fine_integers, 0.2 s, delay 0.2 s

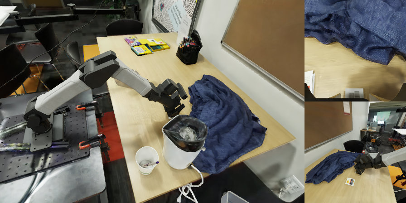R 617 -48 25, 75 -11 -65, -16 -99 -1, 54. Camera 252 -480 662, 31 62 -72, 92 -38 7
61736,-4810,2510,27932,-2258,12834,5432

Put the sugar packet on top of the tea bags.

60418,-4547,459,28262,-2150,12242,5432
